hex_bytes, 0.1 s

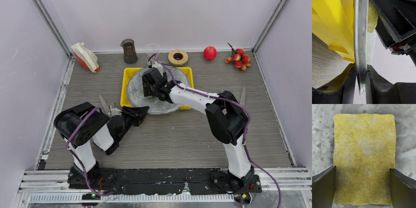R -29 771 531, -20 66 73, 98 6 21, 65. L -71 774 420, 46 19 87, 3 -98 20, 9. Camera 853, -2 87 50, 100 3 0

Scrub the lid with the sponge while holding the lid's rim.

8536C97F08EF847879B7B7808097F17EF76580EFFF
